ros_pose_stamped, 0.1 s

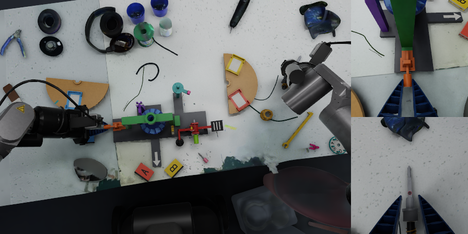R 491 -502 52, 45 -36 -82, -62 -78 0, 31. L 373 176 25, -2 -63 -78, -100 3 0, 15. Camera 241 -57 859, 17 -2 -99, -11 -99 0
right_pose: {position: {x: 0.4910, y: -0.5024, z: 0.0517}, orientation: {x: 0.901, y: -0.315, z: 0.283, w: 0.098}}
right_gripper: {position: 0.0313}
left_pose: {position: {x: 0.3733, y: 0.1761, z: 0.0254}, orientation: {x: 0.658, y: -0.676, z: 0.232, w: 0.239}}
left_gripper: {position: 0.0145}

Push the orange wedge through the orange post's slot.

right_pose: {position: {x: 0.4909, y: -0.5025, z: 0.0516}, orientation: {x: 0.901, y: -0.315, z: 0.283, w: 0.099}}
right_gripper: {position: 0.0303}
left_pose: {position: {x: 0.3739, y: 0.1767, z: 0.0260}, orientation: {x: 0.658, y: -0.676, z: 0.232, w: 0.239}}
left_gripper: {position: 0.0270}
